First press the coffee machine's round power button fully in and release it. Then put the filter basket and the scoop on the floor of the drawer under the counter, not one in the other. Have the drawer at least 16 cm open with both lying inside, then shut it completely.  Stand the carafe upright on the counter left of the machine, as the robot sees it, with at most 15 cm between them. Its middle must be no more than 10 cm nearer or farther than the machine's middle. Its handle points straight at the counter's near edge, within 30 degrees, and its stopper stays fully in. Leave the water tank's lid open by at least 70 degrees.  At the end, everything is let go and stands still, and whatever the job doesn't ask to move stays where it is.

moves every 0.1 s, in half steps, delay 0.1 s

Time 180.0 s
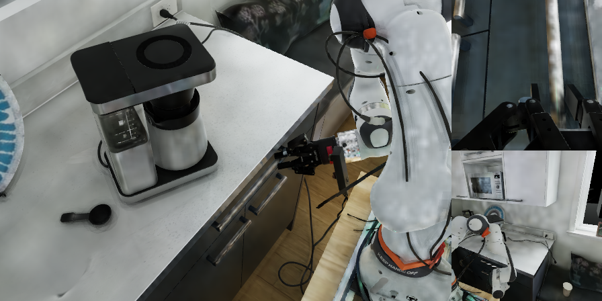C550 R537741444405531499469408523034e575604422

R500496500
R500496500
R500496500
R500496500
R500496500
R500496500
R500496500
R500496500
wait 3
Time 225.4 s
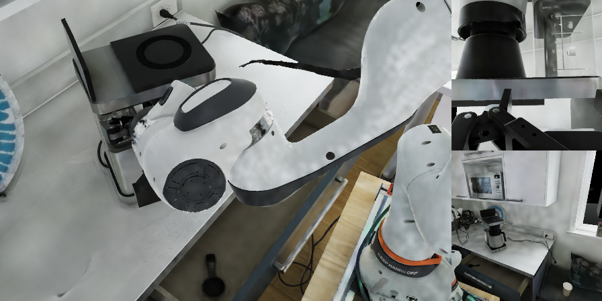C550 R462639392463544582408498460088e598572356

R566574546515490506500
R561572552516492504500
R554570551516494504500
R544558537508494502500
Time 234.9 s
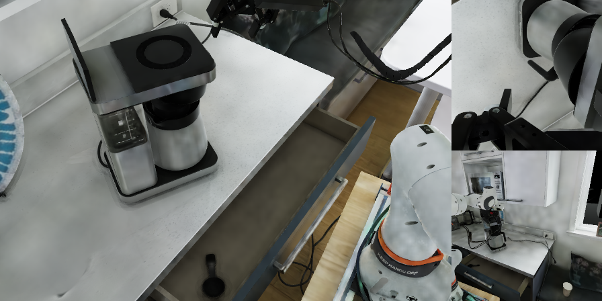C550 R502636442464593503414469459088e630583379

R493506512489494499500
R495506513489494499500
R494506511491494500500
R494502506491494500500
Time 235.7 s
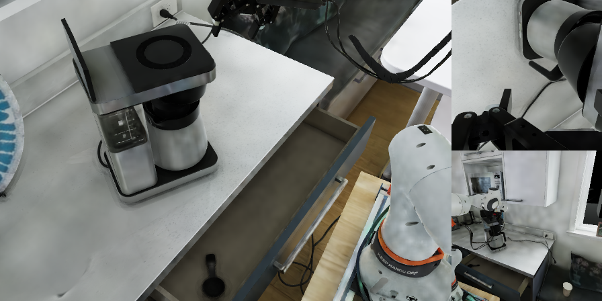C550 R503638445463593499415466460088e628582381

R495496497496494498500
R496496498
hold
hold
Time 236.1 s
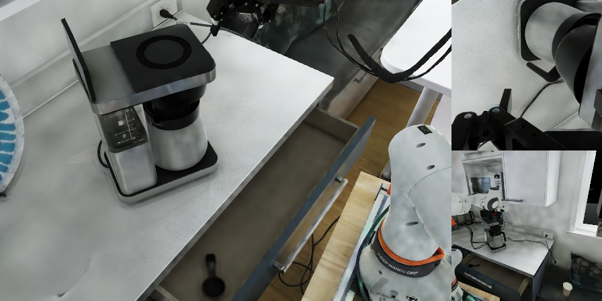C550 R502638445464593497416466458088e627582381

hold
hold
hold
hold
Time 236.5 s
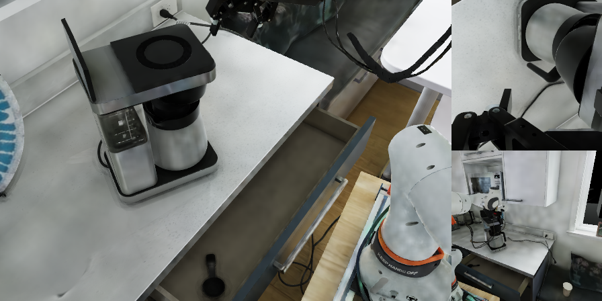C550 R502638445464593496416466458088e626581381

R491500500499502502460
R481500501499502502460
R476500499499502502460
R473498495500502500460
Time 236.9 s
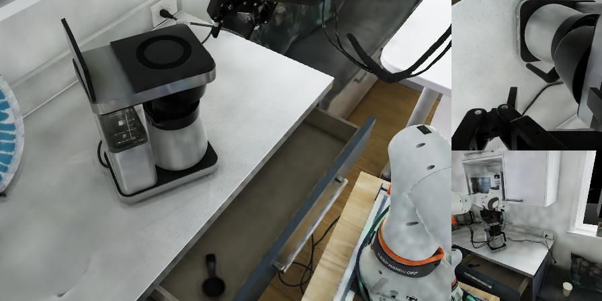C550 R501638444464593495416466458072e625581381

R472500494502502501460
R470500493502502501460
R470500493502504501467
R469500495502506501476
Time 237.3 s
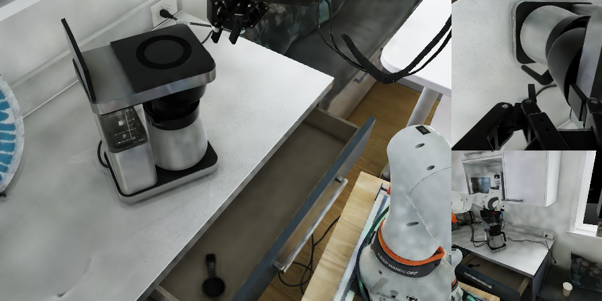C550 R498638443465593495416466457036e623581382

R467502494502506501485
R465504493503506504494
R465508493503508504500
R466512491503508504500
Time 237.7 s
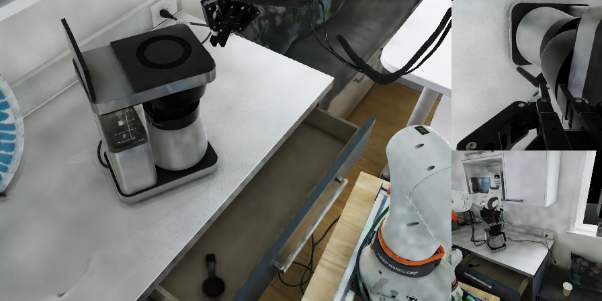C550 R495638441465594494416466456016e621580382

R472516492501508503500
R477518492501508503500
R482524495501508503500
R488528498500508504500
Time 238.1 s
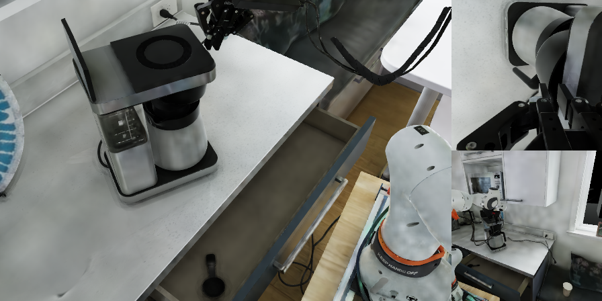C550 R492640440466594495416467456016e618579382

R489524499500508504500
R494522499500508504500
R495522497502508505500
R495520497502508505500
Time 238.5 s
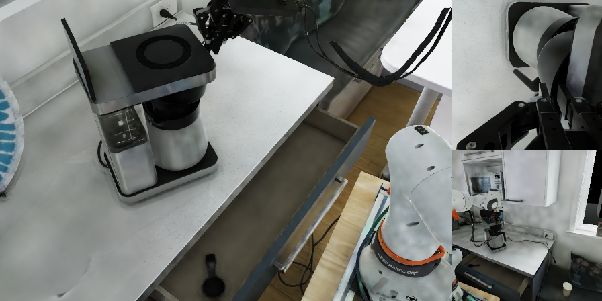C550 R492642440466594495416467457016e618578382

R496522498502508505500
R500524500502508505500
R502522501502508505500
R502518501502506505500
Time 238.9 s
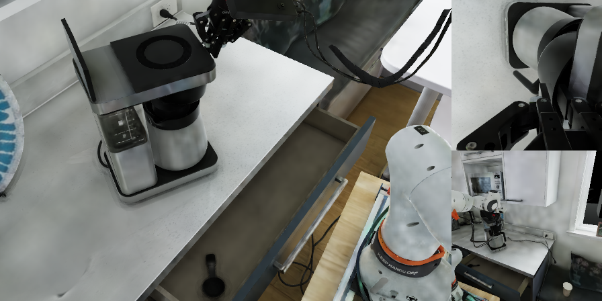C550 R491644440466594495416467457016e618579382

R502512501503506504500
R501508503503506504500
R501506503503506504500
R501506503503506504500
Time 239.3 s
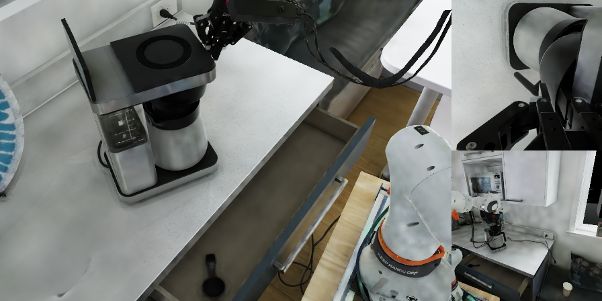C550 R491645440466594494416467457016e618579382

R502506501503506504500
R503504499
R502500496
R502498496
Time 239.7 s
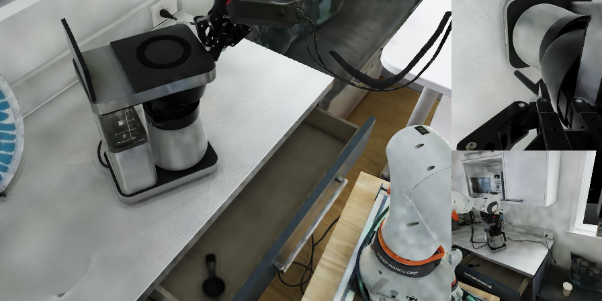C550 R491647440464593496416466459016e618579381

hold
hold
hold
hold
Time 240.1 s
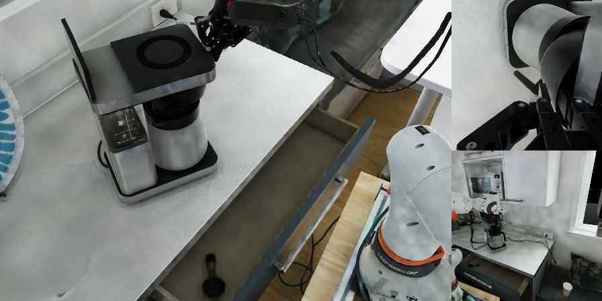C550 R492646440464593496416466459016e619579381

hold
R499500502500500500484
R499500502500500500484
R499500502498500499486
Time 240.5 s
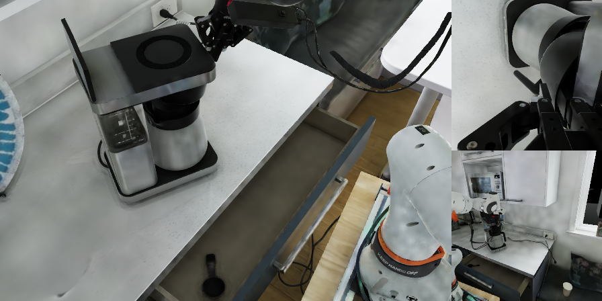C550 R491646440464593497416465459010e619579381

R502502501498500499495
hold
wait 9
R510500507504500488496
R520498513509500480496
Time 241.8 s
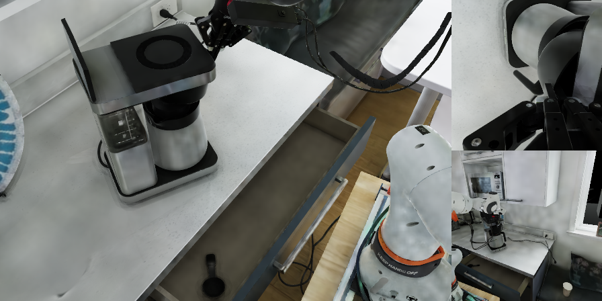C550 R491646440463593496416465459005e619579381

R538496522510500476496
R551494532515500476496
R565490539514500482497
R577488543510500490497
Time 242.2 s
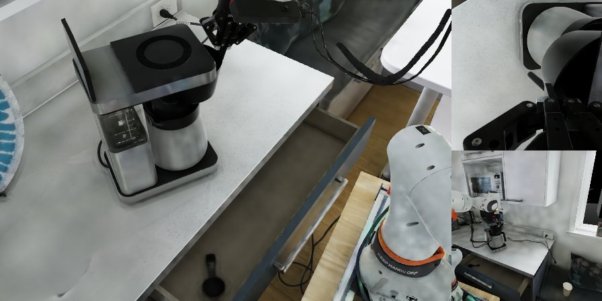C550 R497647442473596498413474459004e618578380

R565486535507498495497
R569482532507496499497
R565482527506494501497
R562484524506492501497
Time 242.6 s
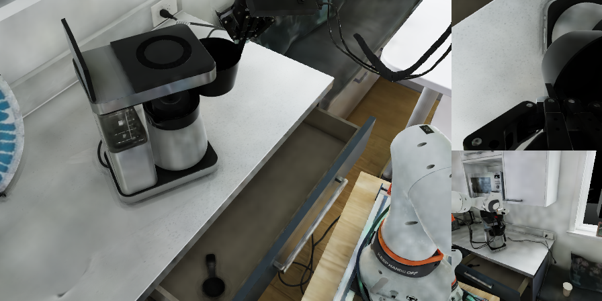C550 R508647449477597500410479461004e621579378

R543488514505492503497
R536490510505492503497
R530492507505492503497
R530494507505492503497
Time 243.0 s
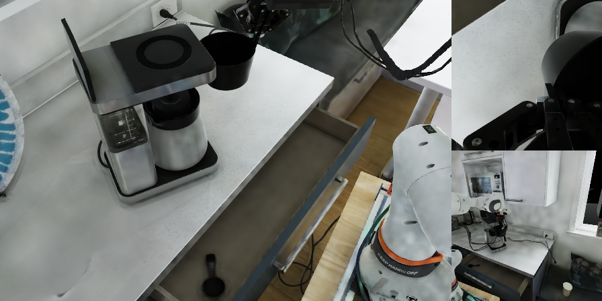C550 R515646452477597500410479461004e625580377

R528492506505492503497
R524492506505492503497
R520492504505492503497
R519492503506492501497
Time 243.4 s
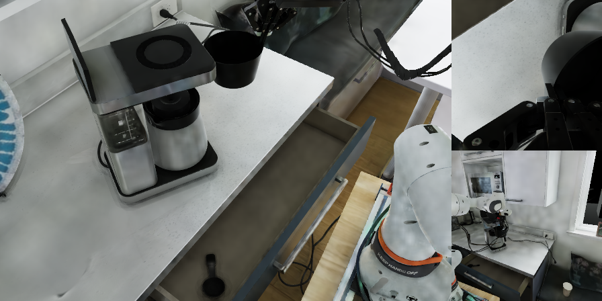C550 R519646454477597500410479461004e627581377

R519492503506492501497
R516492504506492501497
R512492502505492503497
R507492499505492503497
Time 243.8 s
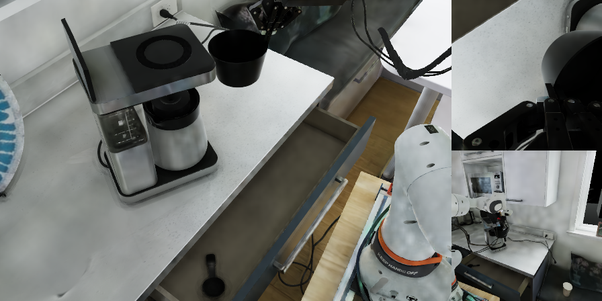C550 R522646455477597500410479461004e628581376

R504492497505492503497
R502492496506492501497
R500492496506494501497
R500492496506494501497
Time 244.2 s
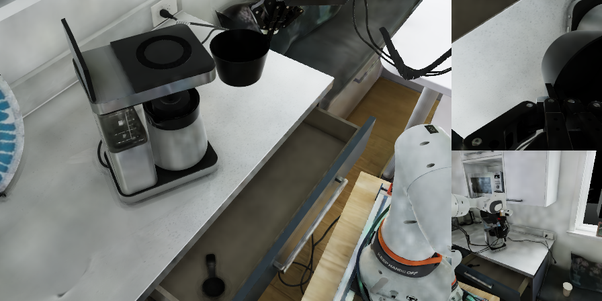C550 R522646456477597500411479460004e629582376

R498494495504496502497
R499496497
hold
hold
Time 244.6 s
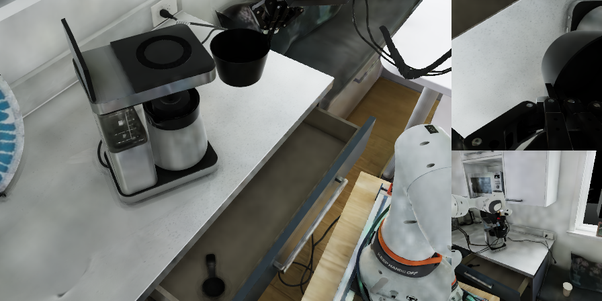C550 R522645455476597501412479457004e630582376

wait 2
R496500503
R496500503
R496500503
R496500503
R498502504
R498502504
R498502504
hold
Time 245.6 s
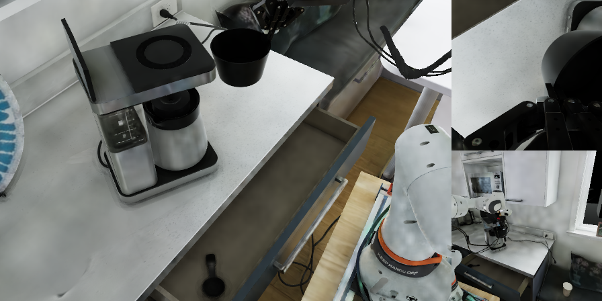C550 R523645455476597502412479457004e631582376

hold
hold
hold
hold
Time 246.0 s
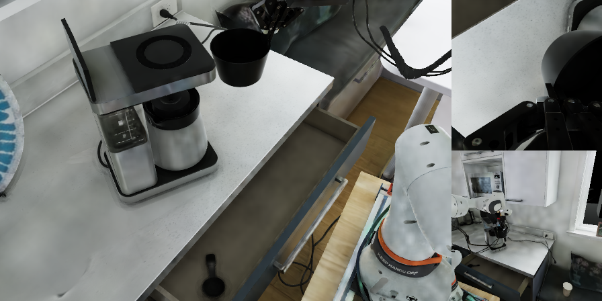C550 R522646455476597502412479457004e630582375

hold
R511508501500500496497e494496494
R542538506499502481497e472482476
R592580510495502463497e438466458
R647626508486502441497e398450448
R696664497471504426497e360444453
R725682477456506420497e329450477
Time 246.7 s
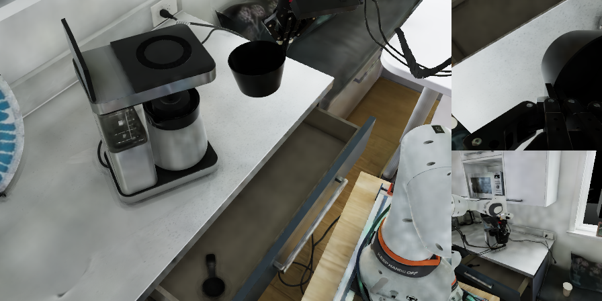C550 R536657457492600500409493459004e624579371

R663634475463506442497e361464494
R663626457454506446497e360478521
R655612437447508454497e374490542
R654600423442510460497e390500550
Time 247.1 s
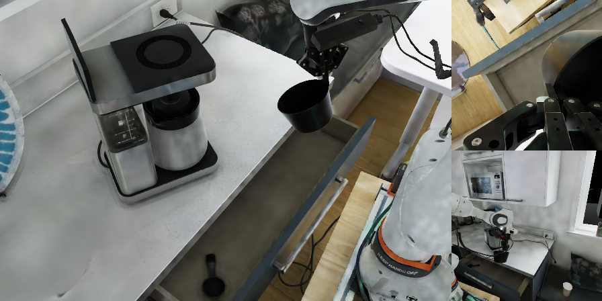C550 R565680453524595481409515462004e605573369

R619574434451510472497e416504548
R566538456468506483497e447504535
R522506475483502493497
R497486485490500497497
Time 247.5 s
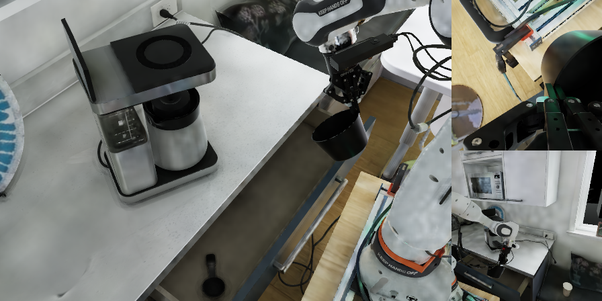C550 R584694446536585461410521462004e593573375

R490478490
R493476492
R495476493
R496480495
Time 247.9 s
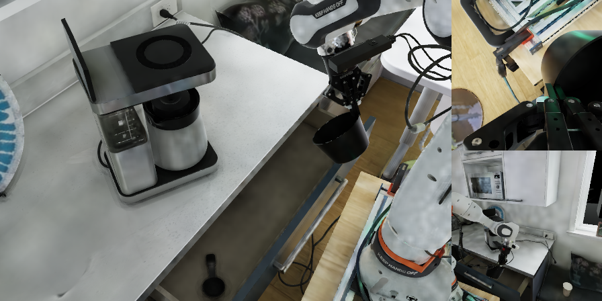C550 R583694444537584459410521461004e591573375

R496486498
R497492496
R499496497
hold
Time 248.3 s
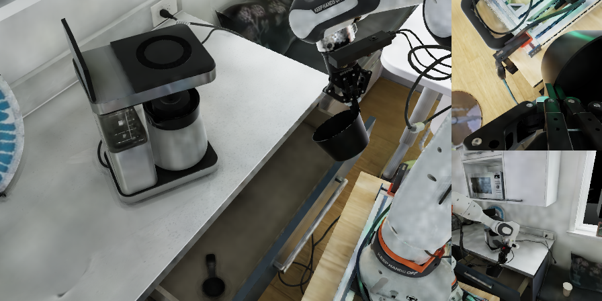C550 R583692444537583458410520461004e591573375

hold
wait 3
R489528508
R475554516
R470570523
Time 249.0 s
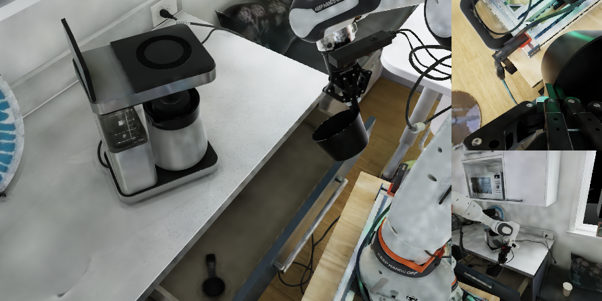C550 R582692444536583458410519462004e591574376

R467590532
R466600539
R470590540
R470582543
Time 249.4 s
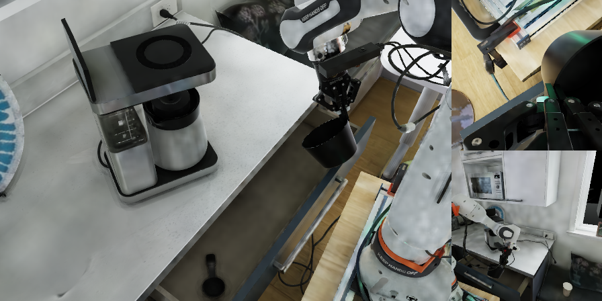C550 R577702446534584457409518462004e584575381

R472574544504498497497
R472570544
R473570542
R476566541508498502497
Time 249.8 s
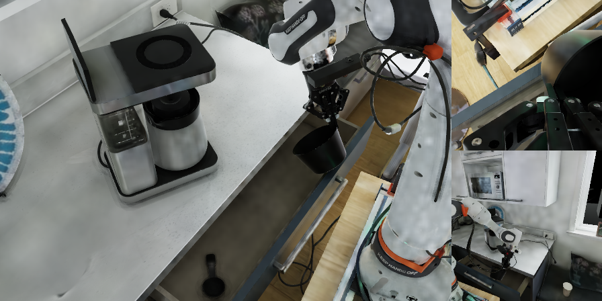C550 R573711449534584457409518462004e575579387

R479566539511498506497
R484562535516500513497
R489556528517500518497
R493552521520500522497
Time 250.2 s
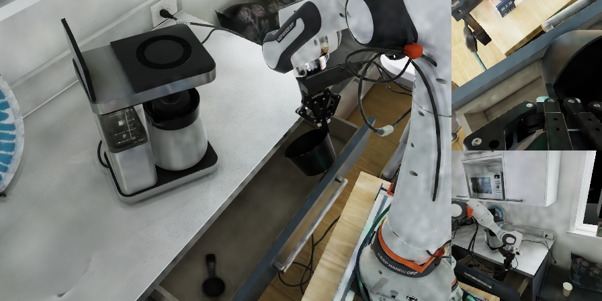C550 R569719453531587461409516462004e571582391

R496550516521500525497
R498544508522500527497
R498538504523500528497
R501532498523500528497
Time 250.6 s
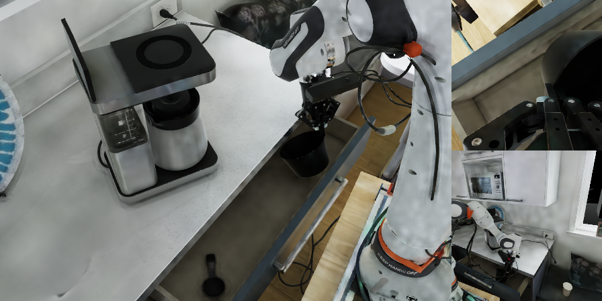C550 R568726456521593469407508464004e572582391

R500526496525500529497
R501524494525500529497
R502522492525500529497
R504522493523498528497
